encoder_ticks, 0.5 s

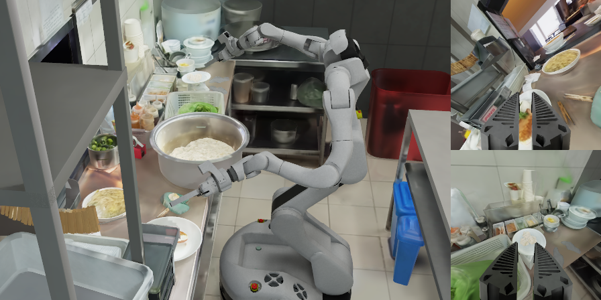R joints -71 -69 17 -103 102 -48 -50, 470 -593 275, 71 -35 -61, -45 -89 0, 43. L joints 79 35 13 -115 -13 45 41, 465 441 138, 83 49 -25, 25 -74 -63, 32. Base. Camera 64 2137 1491, 10 -84 -54, -99 -12 0
1237,1267,2246,877,3204,1497,1475,43,2951,2442,2194,739,1901,2555,2518,32,0,0,2048

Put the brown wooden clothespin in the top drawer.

1237,1267,2246,877,3204,1497,1475,44,2957,2294,2149,737,1823,2502,2551,33,0,0,2048
